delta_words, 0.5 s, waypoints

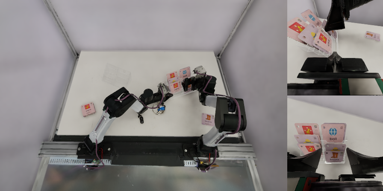R 296 853 607, -36 32 88, 92 -2 38, 89. L 178 900 526, 93 6 37, 37 3 -93, 0. Camera 941, -1 87 50, 100 1 0

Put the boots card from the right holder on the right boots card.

R right 4 down 15 near 7 tipnear 2 cw 1 open 1 L left 5 down 20 near 4 tipnear 3 tipleft 3
